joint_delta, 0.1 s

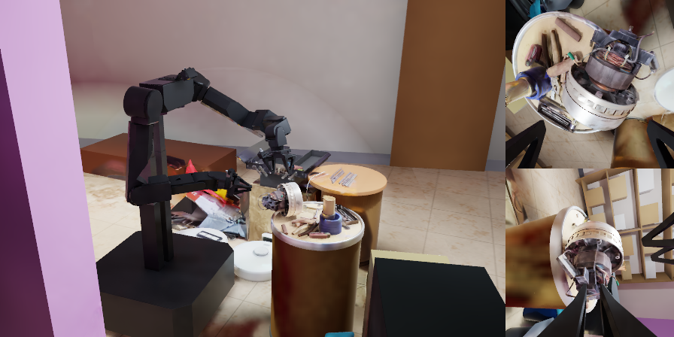R joints 6 5 42 -98 71 6 25, 351 45 114, 91 35 -21, 29 -17 94, 14. L joints 57 -18 -56 77 35 -73 -74, 490 64 204, 24 -15 -96, -85 44 -29, 99. Camera 1016 -1652 869, -34 88 -34, 93 36 0

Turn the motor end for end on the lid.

R464452534568570492535491 L547534414456531463505500
